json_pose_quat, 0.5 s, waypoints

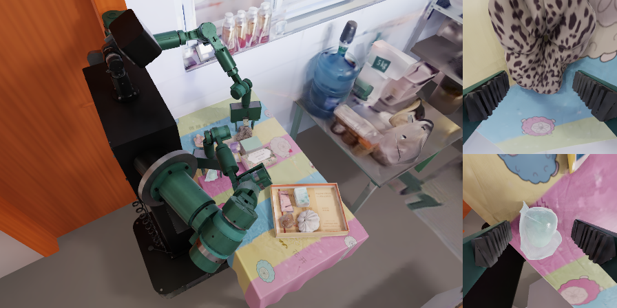R 193 54 32, 4 5 -100, 81 -59 0, 76. L 462 235 31, 0 1 -100, -94 34 1, 80. Camera -75 -649 1230, 27 52 -81, 89 -46 0
{"right": {"position": [0.193, 0.054, 0.032], "rotation": [0.013, -0.891, -0.453, -0.030], "gripper": 0.076}, "left": {"position": [0.462, 0.235, 0.031], "rotation": [0.003, -0.575, 0.818, 0.006], "gripper": 0.080}}

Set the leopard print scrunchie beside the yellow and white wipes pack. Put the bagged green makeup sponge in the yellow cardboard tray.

{"right": {"position": [0.193, 0.054, 0.022], "rotation": [0.013, -0.890, -0.455, -0.030]}, "left": {"position": [0.462, 0.236, 0.019], "rotation": [0.002, -0.572, 0.820, 0.005]}}
